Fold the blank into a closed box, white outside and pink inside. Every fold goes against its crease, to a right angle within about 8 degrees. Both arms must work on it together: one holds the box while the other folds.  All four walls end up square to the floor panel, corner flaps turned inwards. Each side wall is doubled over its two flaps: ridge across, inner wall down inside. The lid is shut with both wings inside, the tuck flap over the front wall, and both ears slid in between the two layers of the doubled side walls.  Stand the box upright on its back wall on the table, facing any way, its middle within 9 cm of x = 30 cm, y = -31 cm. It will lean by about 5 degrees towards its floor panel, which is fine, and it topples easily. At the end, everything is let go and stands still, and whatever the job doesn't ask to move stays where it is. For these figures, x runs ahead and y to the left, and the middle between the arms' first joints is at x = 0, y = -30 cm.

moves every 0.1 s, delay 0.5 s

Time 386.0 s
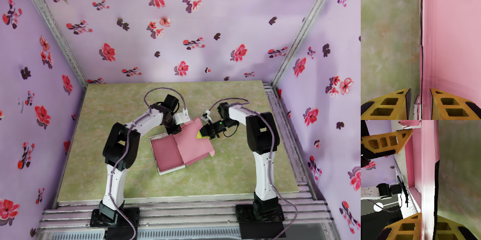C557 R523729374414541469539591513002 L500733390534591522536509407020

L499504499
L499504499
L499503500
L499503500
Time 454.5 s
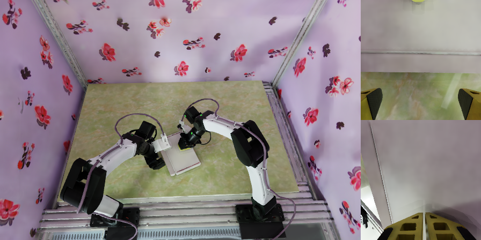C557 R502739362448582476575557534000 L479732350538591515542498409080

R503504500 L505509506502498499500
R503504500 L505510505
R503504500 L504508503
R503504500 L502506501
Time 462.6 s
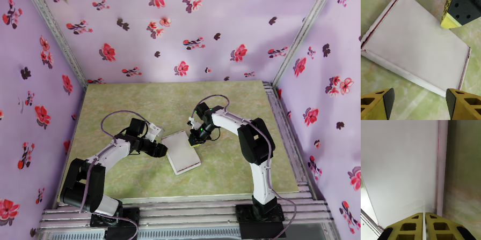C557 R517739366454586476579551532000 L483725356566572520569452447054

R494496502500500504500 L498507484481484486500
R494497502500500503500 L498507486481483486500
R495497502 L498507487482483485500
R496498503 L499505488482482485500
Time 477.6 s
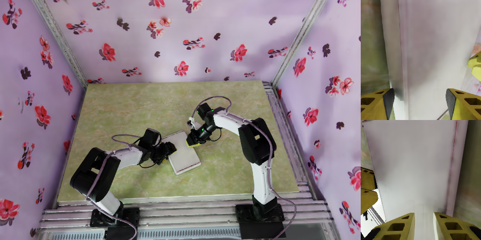C557 R513737366443579475571562534017 L493740356561575527567434534054

R515521500499500490500
R515521500499500490500
R515521500499500490500
R515521500499500490500
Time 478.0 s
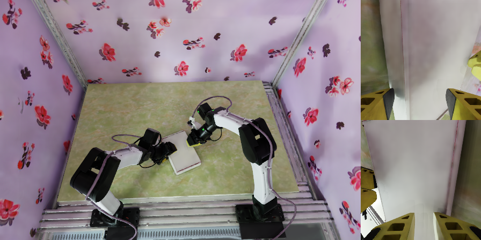C557 R514737367443579475571562534017 L494739356561575527567434534054

R513513499499500490500
R510505499499500490500
R515500501499500490500
R519495503499500490500
R523496504499500491483
R523497506500499493483
R520497505500499495494
R514497503500498496500
R511497503500498497500
R510497503500498497500
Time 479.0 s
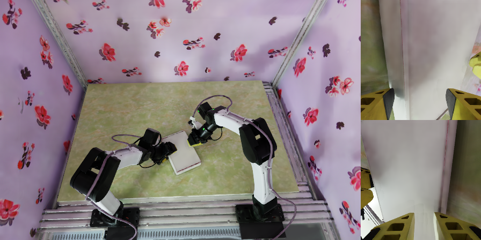C557 R517737367447581476574558534006 L494739356561575527566434534054

R512497504500498497500
R512497505500499497500
R512497504500499497500
R509498502499499497500
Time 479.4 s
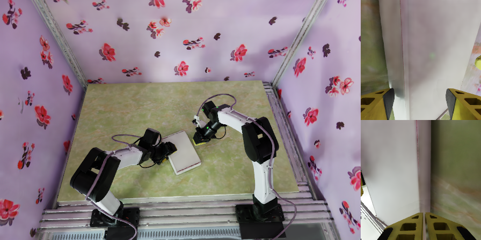C557 R521738369448582476575557533000 L494739356561575527566434534054

R506498501499498497500
R505498500499498496500
R504498500499498496500
R504497500499499497500
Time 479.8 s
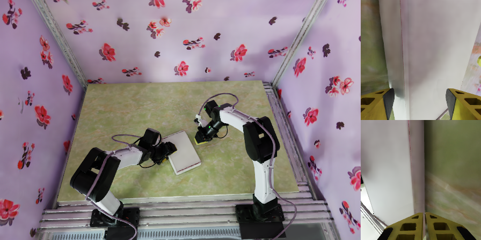C557 R523737370448582477575557534000 L494739356561575527566434534054

R504498500499499497500
R503498499499499497500
R503499499
R502500498
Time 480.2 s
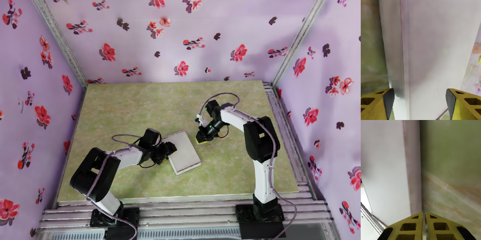C557 R524738370448582476575557534000 L494739356561575527566434534054

hold
hold
hold
hold
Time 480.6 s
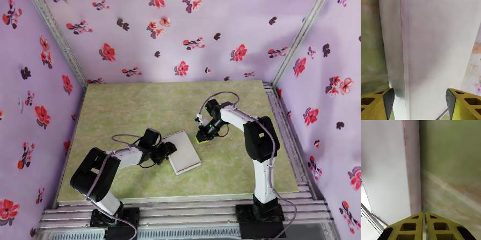C557 R525737371450583476576555535000 L494739356561575527566434534054

R497506500500501503500
R495511500500501504500
R493514499500502506500
R493514499500502506500
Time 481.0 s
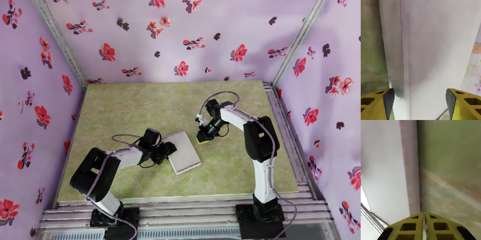C557 R525737370451584475576555534000 L494739356561575527566434534054

R491511499500502507500
R489507500500502507500
R488506500499502507500
R488507498499502507500
R487508496498502507500
R487507495498502507500
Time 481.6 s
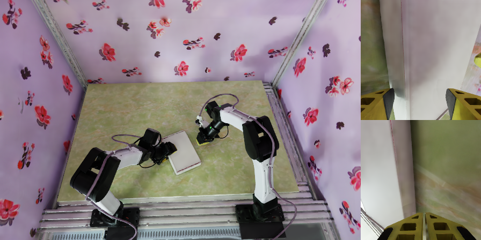C557 R525740370451583475576555534000 L494739356561575526567434534054

R489505497498501506500
R490503498498501505500
R491502497498501505500
R491500498499501505500
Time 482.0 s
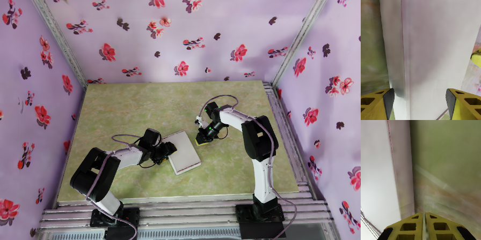C557 R524742370448582476574557535000 L494739356561575526567434534054

R491498498499501505500
R491498498499501505500
R492499498499501504500
R494500497499501503500
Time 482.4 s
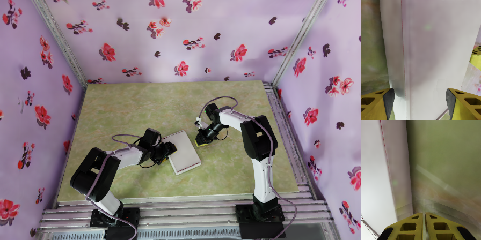C557 R524744370448581475574558534000 L494739356561575526567434534054

R496500497
R498500498
hold
hold
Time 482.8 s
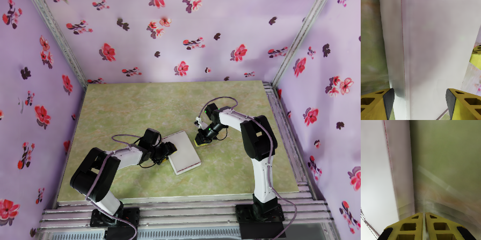C557 R523743370445580475572560533000 L494739356561575526567434534054

hold
R499500499
R496500498
R494500498
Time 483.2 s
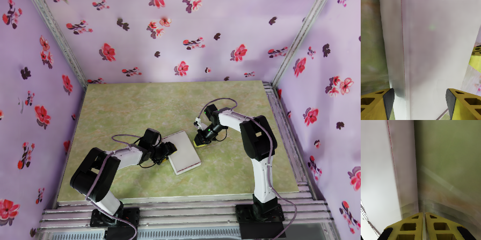C557 R522744369444578474572562532000 L494739356561575526567434534054

R493500498
R494499498 L501499501
R495498498500500501500 L502498501501501499500
R495497498 L504497501
R493496497500499503500 L505496501502502498500
R492495496499499503500 L506495501503503497500
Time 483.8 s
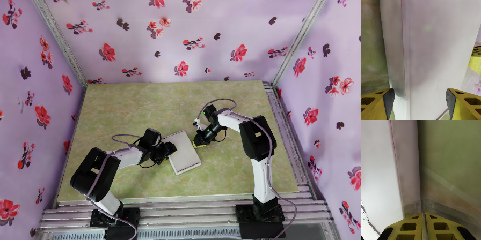C557 R520744368444578474572562532000 L494739356561575526567434534054

R490494495499499504500 L507494501504503497500
R489494494499498505500 L508493501505504496500
R488493493499498505500 L509492501505505495500
R486492492498498506500 L509492501505505495500
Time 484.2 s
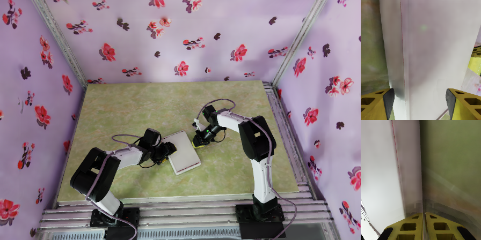C557 R520744368444578474572562531000 L494740356561575526567434534054

R485492492498498506500 L509492501505504495500
R487492493499498506500 L509492502505504495500
R487492494499498506500 L509493502505504495500
R487492494499498505500 L509493502505504495500
R488492494499498505500 L509492502504503496500
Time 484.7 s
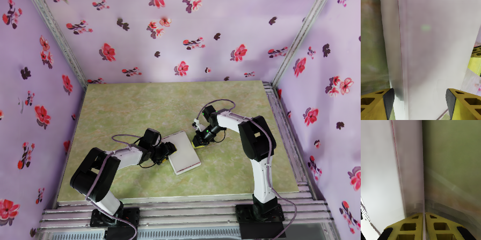C557 R519744367443578473571563530000 L494740356561575526567434534054

R487491494499498505500 L509492502504503496500
R488491494499498505500 L508493502504503496500
R488492494499498505500 L508493502504503496500
R488492494499498505500 L509493502504503496500
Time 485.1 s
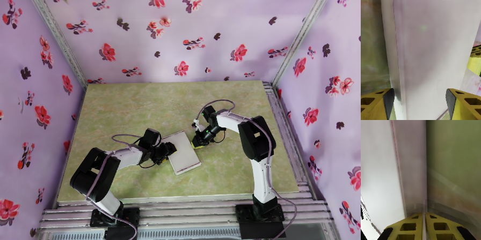C557 R519744367443577473571563530000 L494740356561575526567433533054

R488492494499498505500 L509488502503503497500
R488492494499498505500 L508484502502503498500
R488492495499498505500 L509480502502503500500
R490493496499498505500 L510476503502502501500
R492493498500498504500 L511473507503502501500
R494494499500499503500 L512471510504502501500
R495495499 L513470512504502501500
R495495499 L513470512505502502500
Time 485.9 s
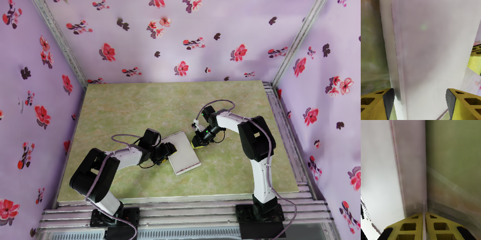C557 R518744366442577472571564530000 L493739354560576524568435534054

R495496499 L514470513505502502500
R495496499 L514470513506501501500
R495496500 L515471514506501501500
R495496500 L516471514506501501500
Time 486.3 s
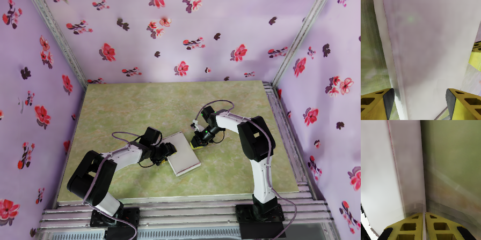C557 R517743366441576472570565530000 L493736353557580520571440536054

R496496500 L515475514506501500500
R496496500 L516476514506501499500
R496496500 L516478514505501499500
R496496500 L516479514505501499500
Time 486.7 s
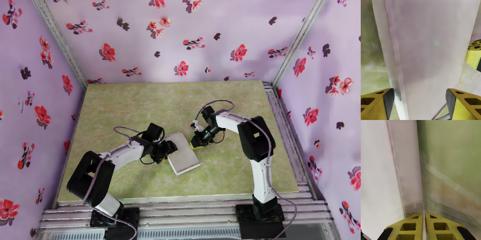C557 R517743366441576472570565530000 L493732353552584518575445538054

R496496500 L517480514505501499500
R496496500 L517482513504501500500
R496496500 L517485513504501500500
R496496500 L516489512504500499500
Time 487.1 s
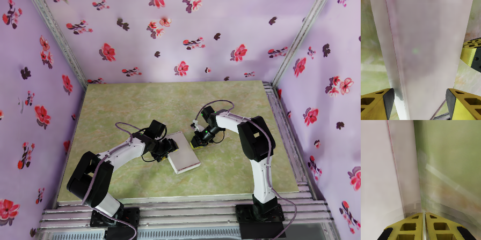C557 R517743366441576472570565530000 L494729353549586517577449538054

R497497501 L512496510
R497496500 L510500509
R497496500 L511500509
R497496500 L511501509
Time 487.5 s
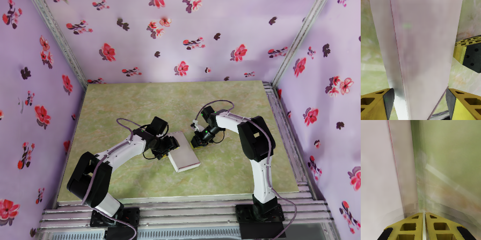C557 R517743366441575471569566530000 L495724354547586517578450536054

R497496500 L510500509
R497496500 L510500509
R497496500 L511500509
R497497500 L512498509501499501500
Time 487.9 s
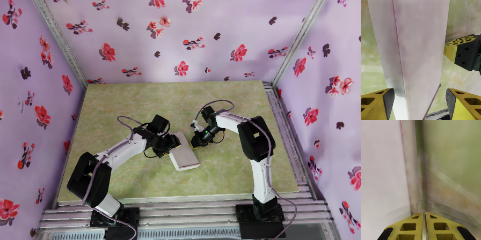C557 R517743366441575471569566530000 L496723355548586518578449536054

R497497501 L513495509500499503500
R497497501 L514493509500499504500
R498497501 L512497508499499505500
R498497501 L509503506497498507500
R499498501 L505508503495498509500
R499499502 L503511502494497511500
R500499502 L502513501493497512500
R501499502 L501514501493496513500
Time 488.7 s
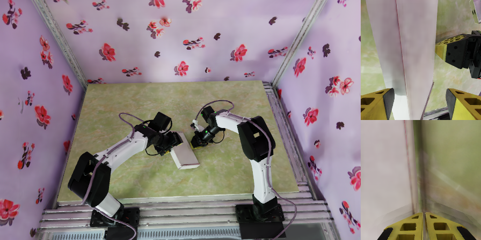C557 R517743366441575471569566530000 L499717357548585520579448533054

R502500503 L499516501492496514500
R503500503 L497517500492495514500
R505502504 L495519500492495515500
R506503505502500498500 L492520499493495515500
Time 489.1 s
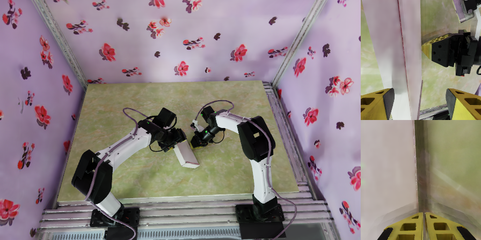C557 R517743366440575471569566530000 L503713358547586519580449532054

R507504506503500497500 L492520499493495515500
R508504506503500497500 L492520499493495515500
R509504506503500497500 L492520500493495515500
R509505506503500497500 L490520500494495514500
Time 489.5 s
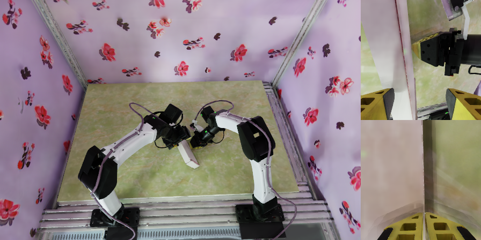C557 R516742365438573470567568529000 L508711359545588517581452532054

R510505506503500497500 L486521499495495513500
R509505506503500497500 L485521498495495512500
R509505506502500496500 L485521499495495512500
R508504505502500496500 L485521499495495511500
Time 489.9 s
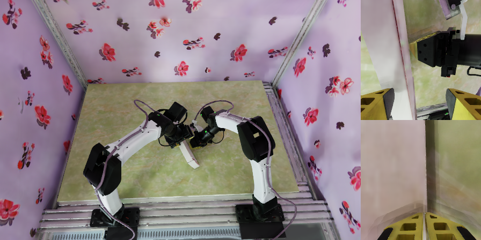C557 R515742365438572470566569529000 L510711360542589515583455533054

R507504505502501496500 L487520499496496510500
R506503505501501497500 L488518499497497509500
R505502505 L492514500498498506500
R503501503 L495513501499498505500
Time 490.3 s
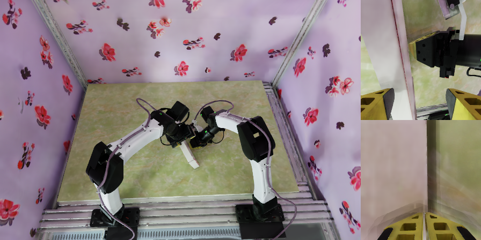C557 R515742365438573470566569530000 L510711360540590514584457535054

R501500502 L497512502499499504500
L498511503499499503500
L499511503
L499510503
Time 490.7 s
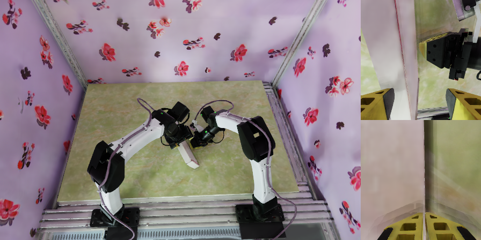C557 R517743366440575471568567532000 L508713359535593512585463538054

L500510503
R500501498 L500510503
R500501498 L500510503
R500500498 L500510503
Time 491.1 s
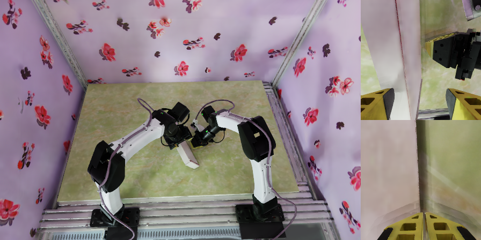C557 R517743367440575472568566532000 L507713359533594512585465539054

R500500498 L500510503
L500510504
L500510503
L500510503
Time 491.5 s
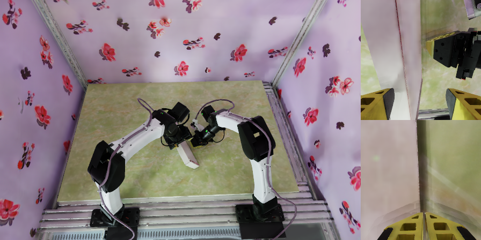C557 R517743367440575472568566532000 L507713358533594512585465539054

R504497503502501497500 L503509505499499504500
R509494506503502494500 L506508506498499506500
R517488512502502497500 L508507507498499508500
R522481518501502502500 L508508506498499508500
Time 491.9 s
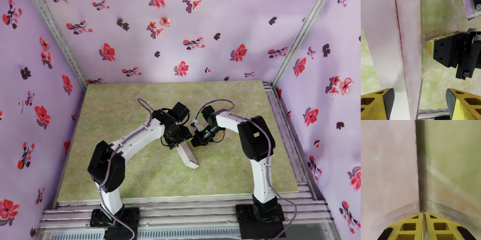C557 R517743367440575472568566532000 L507713358533594512585465539054

R527477523500501506500 L505509504498499509500
R527477520498499508500 L503510503497499509500
R523480515495498511500 L502511503496499509500
R519483508493497512500 L500511502496499509500
R512487501493497511500 L497511501496499509500
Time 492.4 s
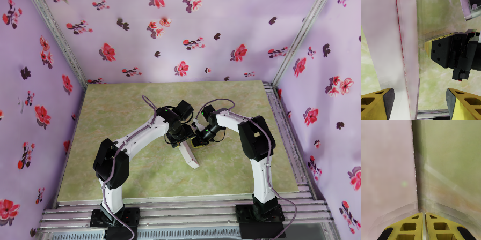C557 R520741369442577473570564531000 L510712360530595511586469539054

R510487500494497510500 L495512500496499509500
R507486500494497510500 L494511499497499509500
R507486502495498510500 L495511499497499508500
R507488501495499509500 L494511499497499508500
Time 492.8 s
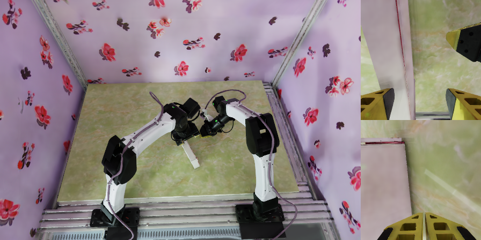C557 R529736380437573475567568530000 L515712362526596510587472540054

R505490498495499508500 L494511499497499507500
R501492496496499506500 L496510500497499507500
R498493495496499505500 L498510500496499508500
R498494495497500504500 L498510501496499508500
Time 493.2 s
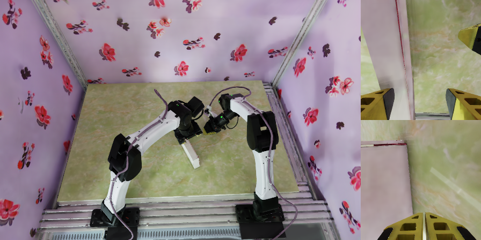C557 R533733383433568471562573529000 L516712363523597509588476540054

R498495496497500504500 L499510501497499508500
R498496497498501504500 L499510500496499509500
R498496497498501504500 L499510500497499508500
R498497498498501503500 L497510500497499506500
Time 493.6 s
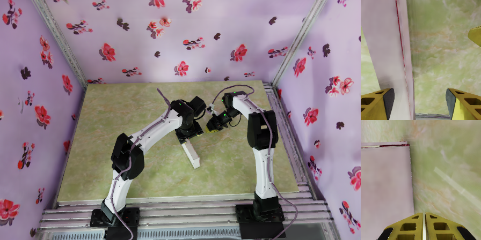C557 R535732383431565469559576528000 L517712363520598507589479540054

R499498498 L493511498497499506500
R500499498 L494510498497499505500
L495510499498500504500
L496510499498500503500
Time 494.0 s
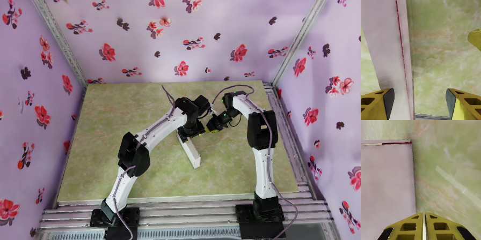C557 R535731383430564468558577527000 L519712365516599506590483541054

R500502499 L497509499
L498509500
R500502499 L498508500
L499508500
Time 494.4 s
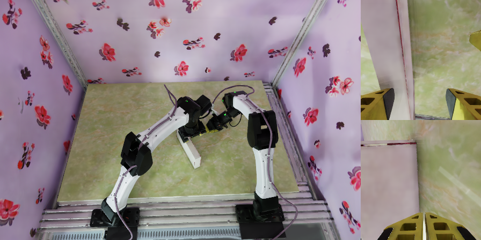C557 R534730383428562468556579526000 L518712364513599505590486541054

L499508500
L499508500
L499508500
L499508500
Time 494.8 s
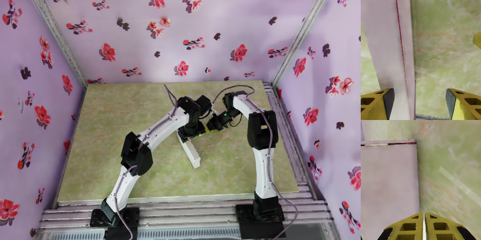C557 R535730383428562468556579526000 L518713364512599505590487541054

L499508500
L499508500
L499508500
L499508500
L499509500
L499510500
L499511500
L498513500
L500513501
L501512501
L501512501
L502512501
L504512502
L505512503
L506511503
L507511503
L506512503
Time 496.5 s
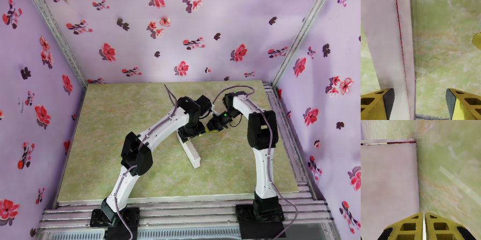C557 R535730382428562468556579525000 L518713364512599505590487541054

L506511503
L505512502
L505512502
L505512502
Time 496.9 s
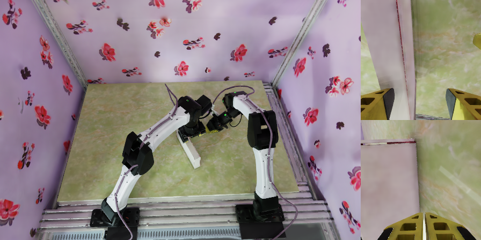C557 R535730382428562468556579525000 L518713364511599504590488542054

L505512502
L505511502
L505512502
L506512503
L507512503
L508512504
L509512504
L509512504
L509513504
L508513503
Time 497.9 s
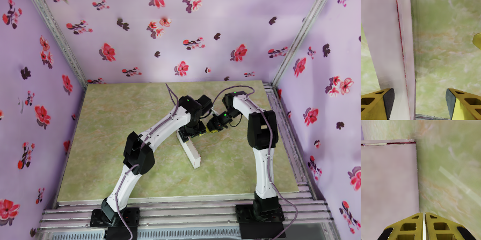C557 R535731383428562468556579525000 L518713364511599504590489542054

L506514503
L504514502
L503514501
L504514501
